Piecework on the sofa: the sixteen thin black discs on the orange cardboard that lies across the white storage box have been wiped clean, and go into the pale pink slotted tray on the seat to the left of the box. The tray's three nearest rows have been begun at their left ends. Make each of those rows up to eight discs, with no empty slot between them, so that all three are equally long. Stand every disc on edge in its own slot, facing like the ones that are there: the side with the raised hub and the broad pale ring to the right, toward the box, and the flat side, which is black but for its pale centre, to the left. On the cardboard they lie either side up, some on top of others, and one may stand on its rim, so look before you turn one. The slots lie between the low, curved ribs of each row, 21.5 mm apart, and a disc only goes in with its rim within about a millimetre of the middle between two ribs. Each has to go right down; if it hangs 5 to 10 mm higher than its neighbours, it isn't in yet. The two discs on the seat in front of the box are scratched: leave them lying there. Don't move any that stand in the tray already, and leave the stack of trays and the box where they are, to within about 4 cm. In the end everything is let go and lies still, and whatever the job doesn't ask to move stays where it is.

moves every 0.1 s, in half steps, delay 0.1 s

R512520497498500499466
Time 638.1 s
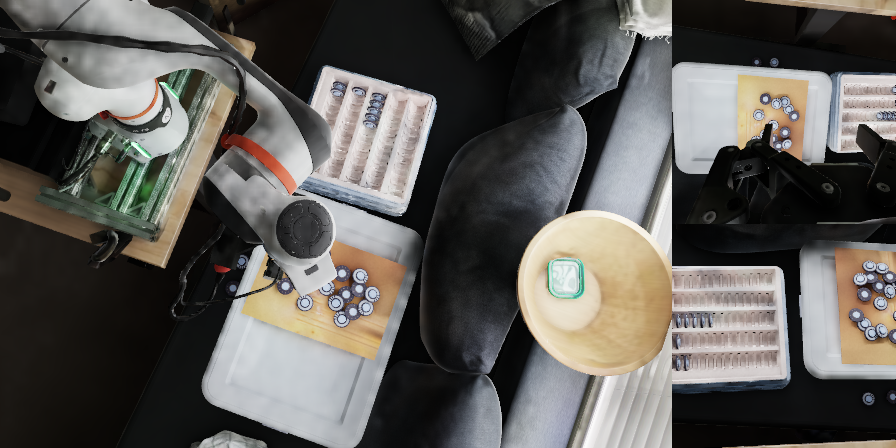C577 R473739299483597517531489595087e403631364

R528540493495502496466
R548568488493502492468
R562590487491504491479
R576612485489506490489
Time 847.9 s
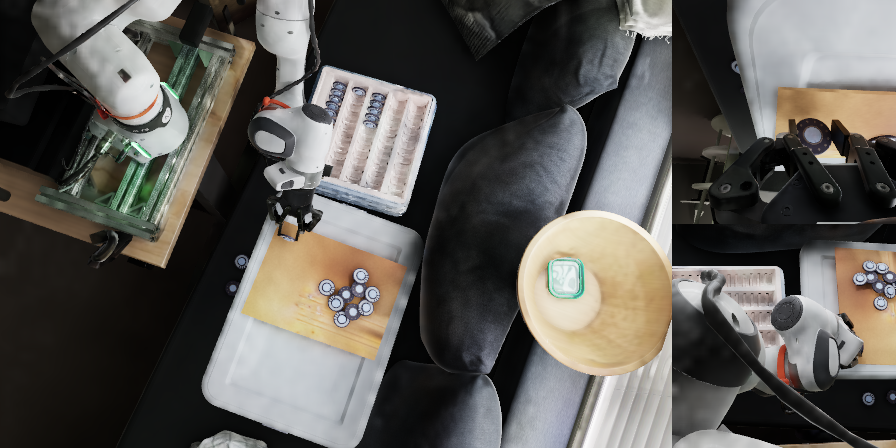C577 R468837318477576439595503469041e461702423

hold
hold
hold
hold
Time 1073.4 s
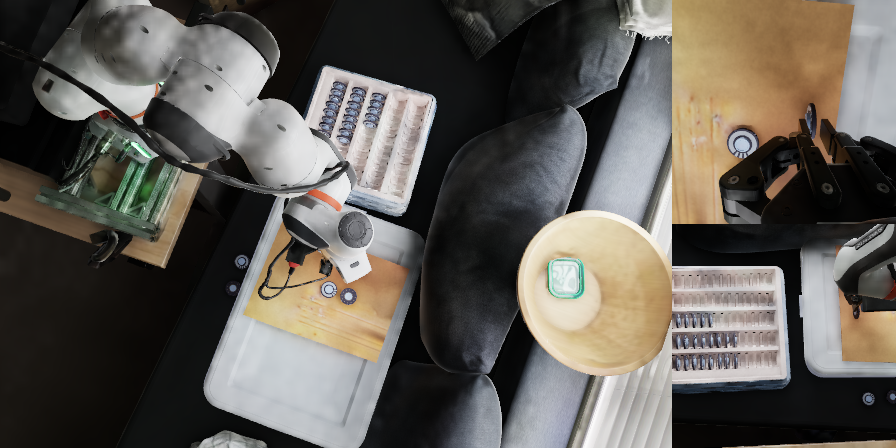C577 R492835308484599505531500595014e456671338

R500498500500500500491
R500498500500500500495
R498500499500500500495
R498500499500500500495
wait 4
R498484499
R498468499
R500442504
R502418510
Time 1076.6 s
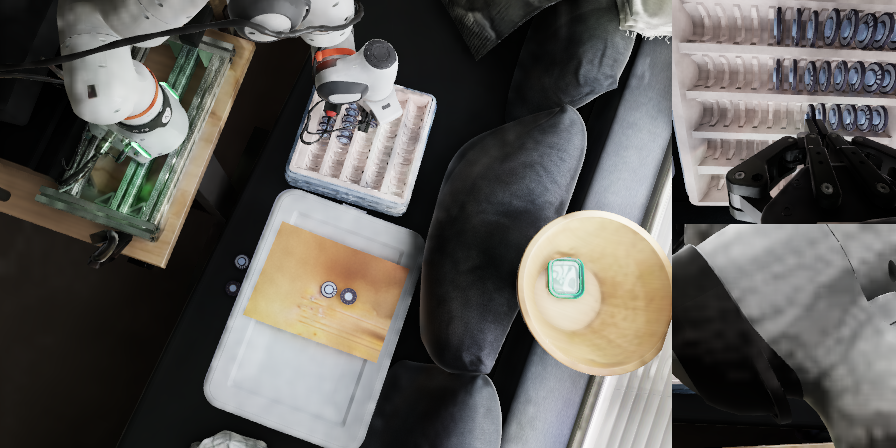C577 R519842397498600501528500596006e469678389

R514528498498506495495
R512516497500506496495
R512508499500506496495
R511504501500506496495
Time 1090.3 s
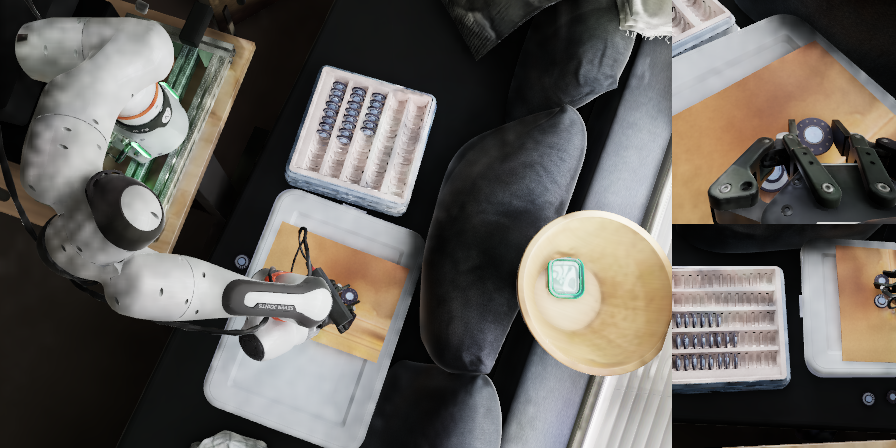C577 R508838283558575532553495415042e411699296

R447464564421472549490
R441472563421472553490
R439470557421472553490
R442462548425472555490
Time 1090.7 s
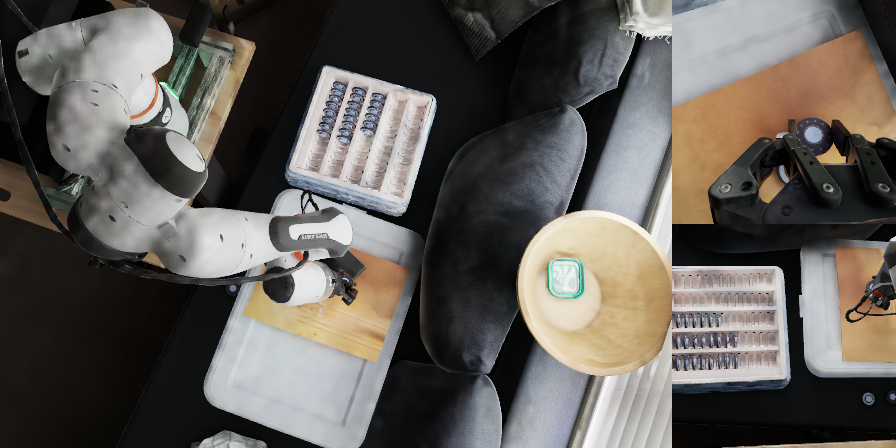C577 R504838292536593509568481429042e431685308

R447456541425474555490e713434782
R449454538426474558490e699472850
R447460532431476556490e662510866
R457456524436478549490e620532857
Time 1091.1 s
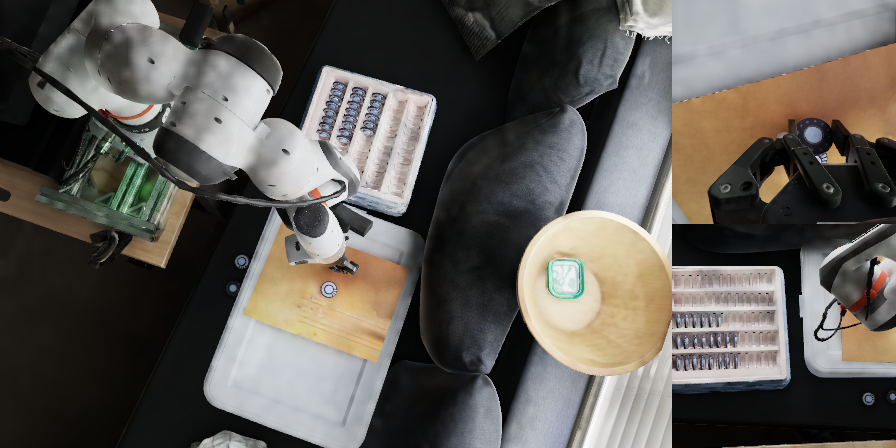C577 R498838301510598482583482447042e460678342

R458462527441478549490e585568878
R475460519444480542490e549584852
R476464522442476548490e507628869
R483468512448480539490e486624808
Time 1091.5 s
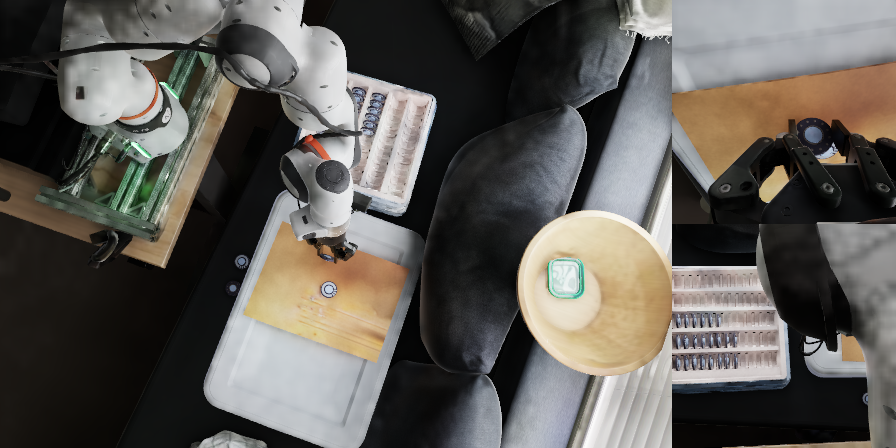C577 R493836306495595468590490457042e470682374

R482478509447480541490e455648784
R479488508446480543490e432664745
R478508494455486534490
R477526478466490524490
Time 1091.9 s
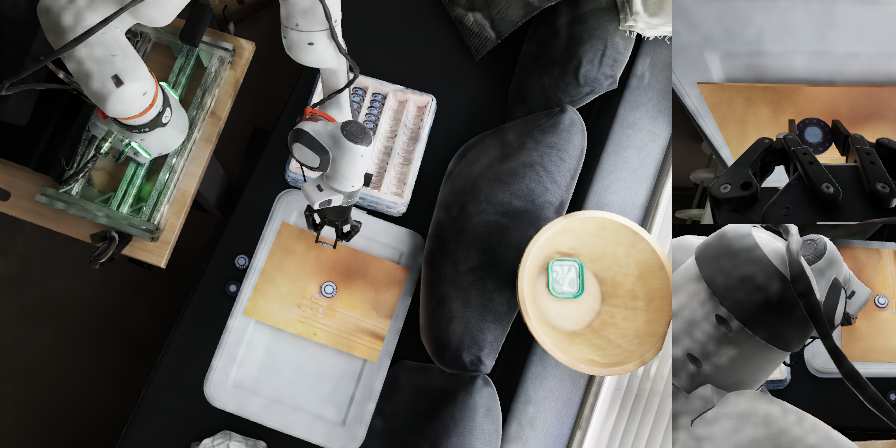C577 R492833314480583448595502468042e466696413

R480532459481498511490
R483532452494504504490
R487520458500506500490
R489510472504506497490
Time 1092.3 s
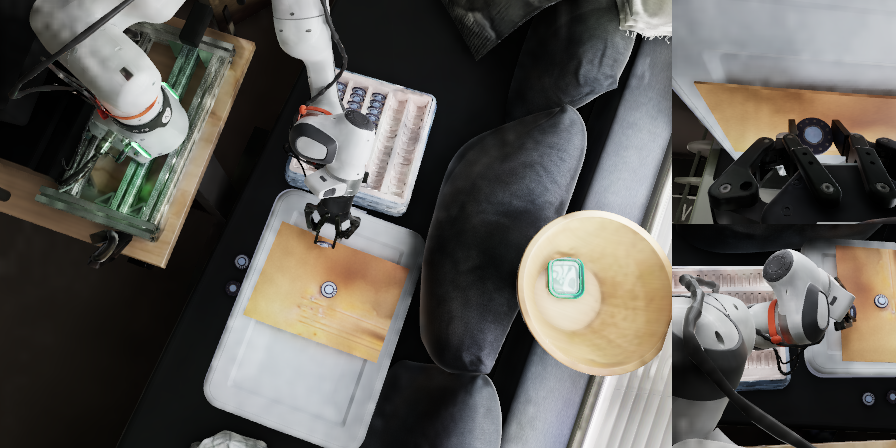C577 R491836312478575438596505472042e461710424

R491506482504506497490
R488506488
R486506491
R484506492
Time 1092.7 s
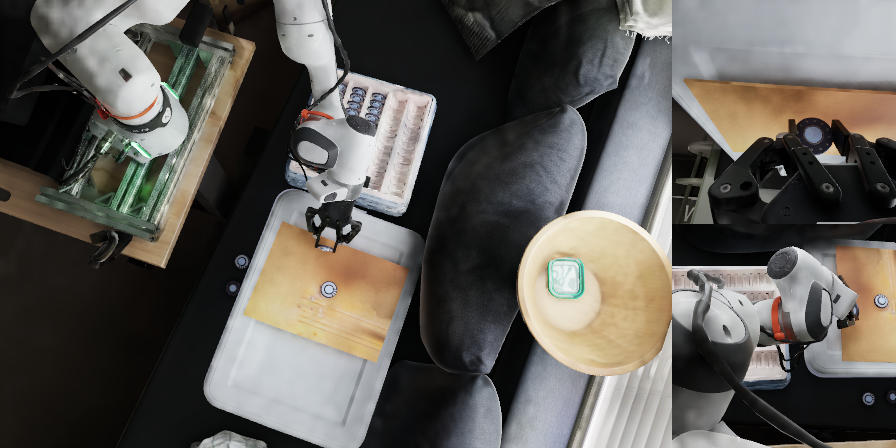C577 R491836311478575438596504471042e462711422

R484506492
R486506493
R488506497
R493506501
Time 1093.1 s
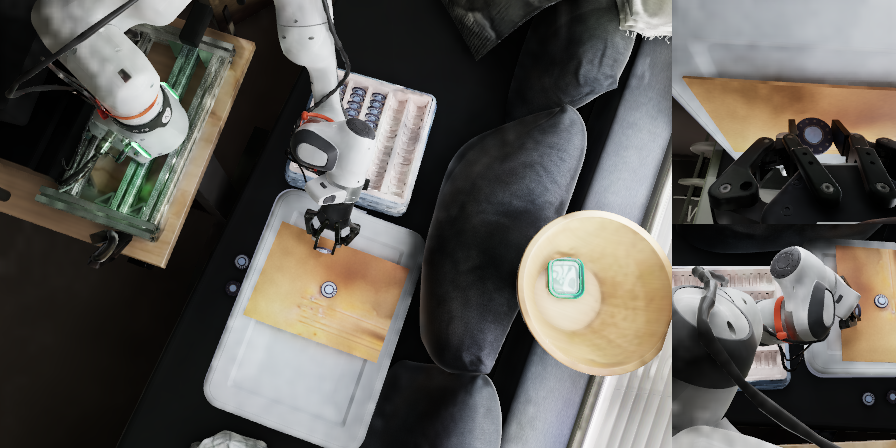C577 R490837309476575439595504469041e463711421

R497504507
R498500508
R500498509
R499496506
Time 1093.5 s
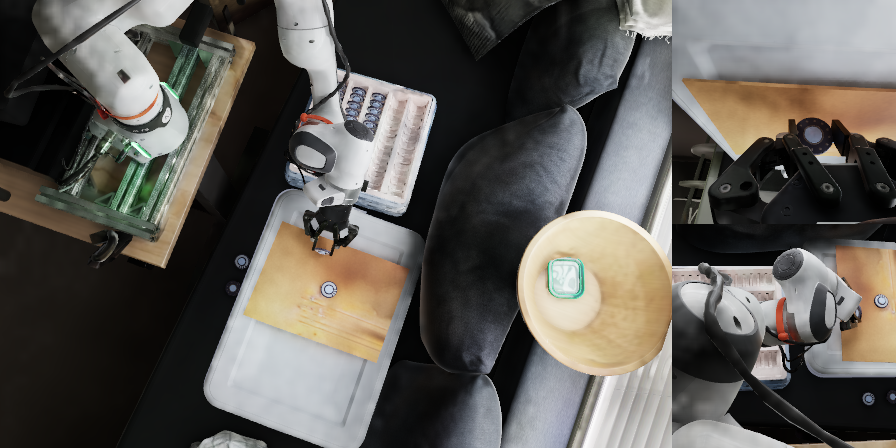C577 R490838309477576439595504469041e464710420

R496496503
R496496500
R496498498
hold
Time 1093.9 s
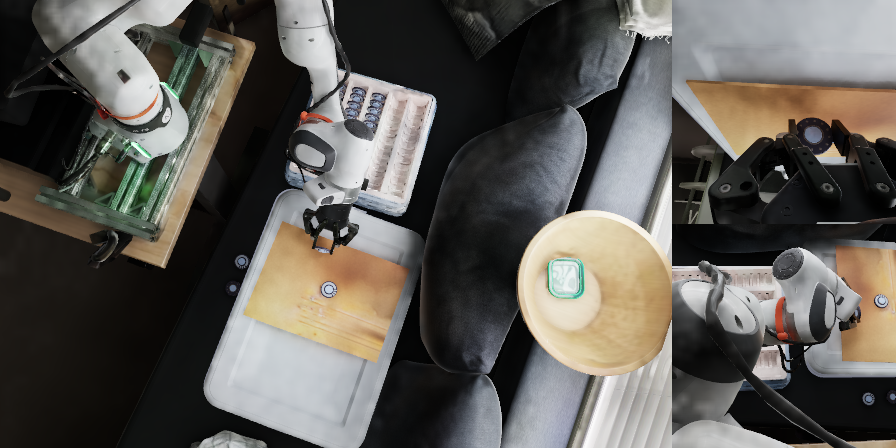C577 R489837310477576440595504469041e464709420

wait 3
R503506499
R503510499
R504516497
R504520495
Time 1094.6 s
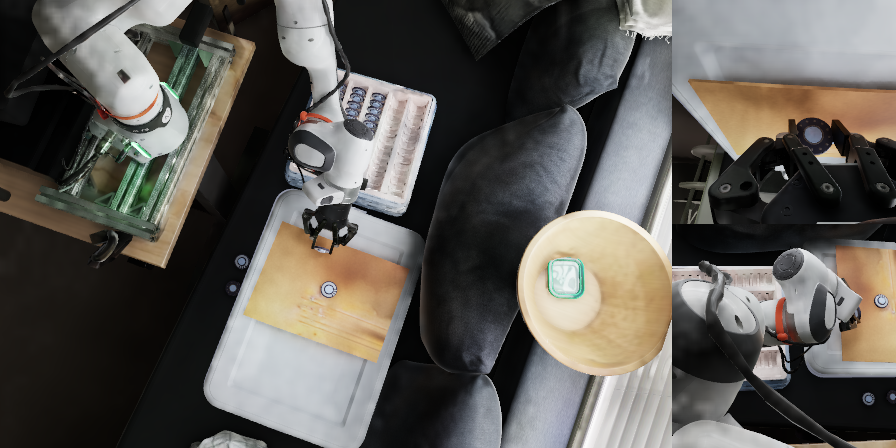C577 R489837310477577440595505469041e464709420

R508524493
R509526491
R510522489
R509518486
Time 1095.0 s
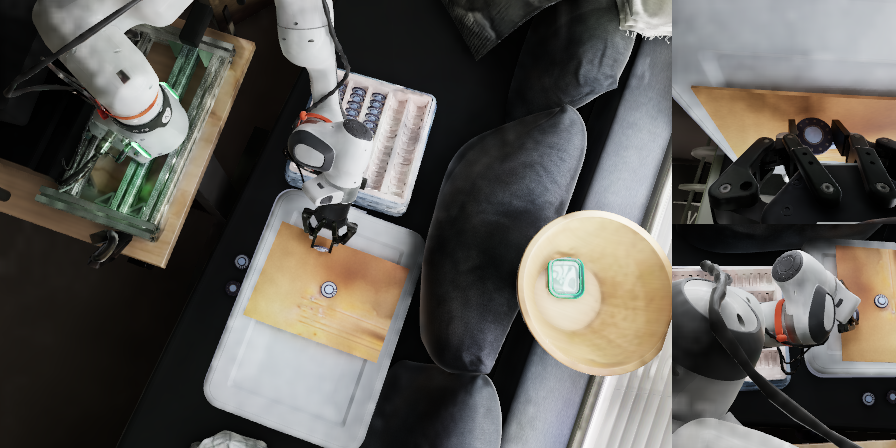C577 R489839311477577441595505469041e464710420

R509516486
R509514486
R508514488
R508514488
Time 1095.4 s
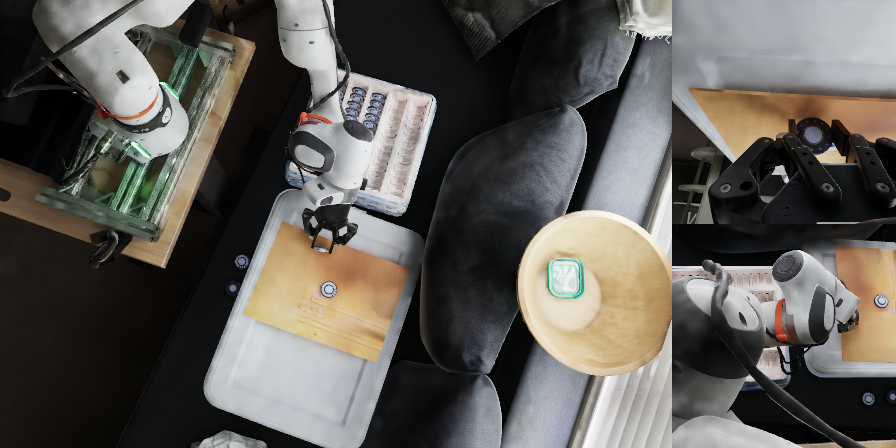C577 R489839311477577441595505469041e464710419

R507512490
R504508491
R503508493
R503508493
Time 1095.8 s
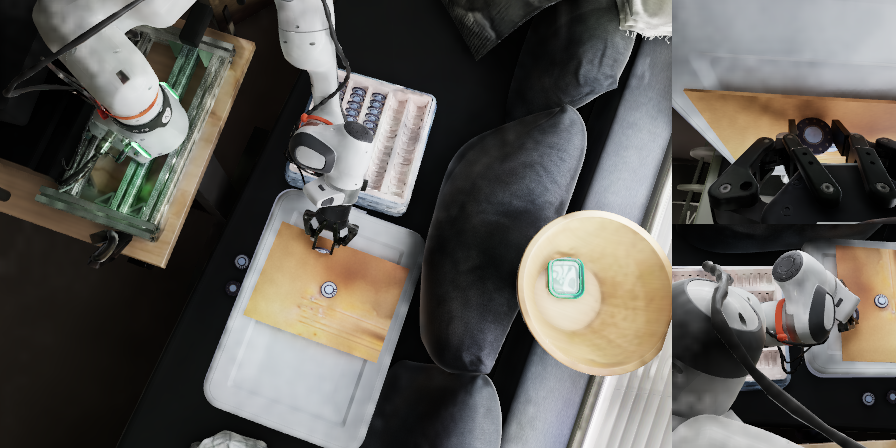C577 R489840310477577440595505470042e464711419

R503508493498500499514
R503508493498500499514
R503508493498500499514
R503506495498500499508
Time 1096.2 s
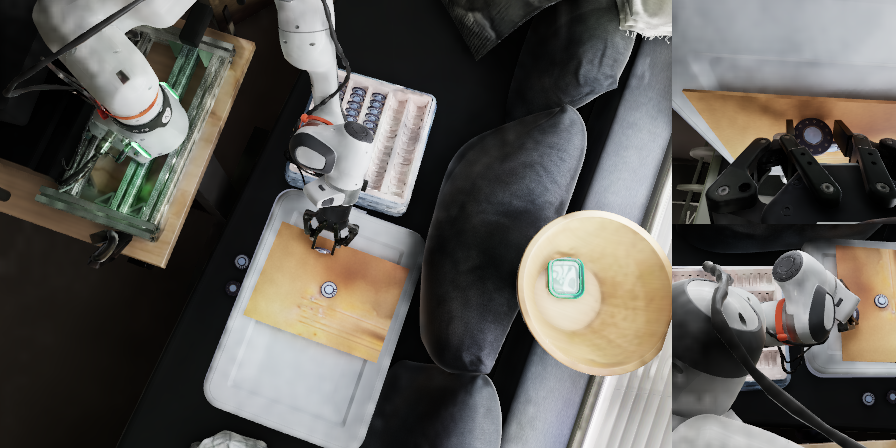C577 R490840310477577440595505470051e465712419

hold
R500498504
R501494507
R499494506
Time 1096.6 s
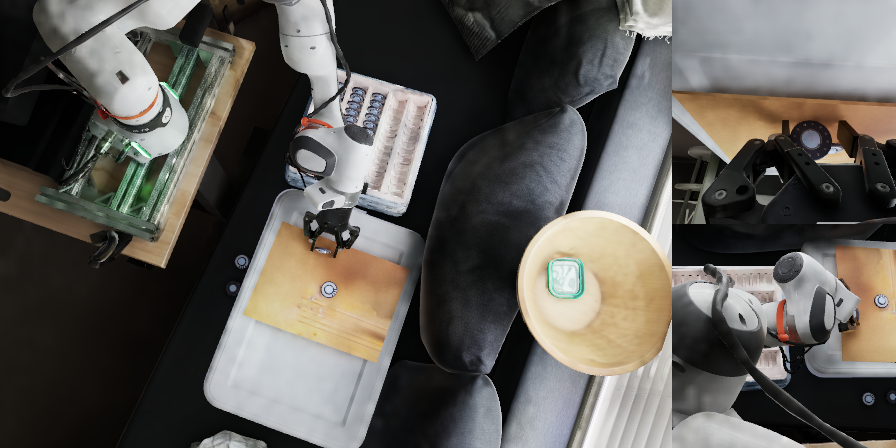C577 R490842308477576439595505470055e465714419

R499494506
R499494506
R499494506
R497474510
R498456513
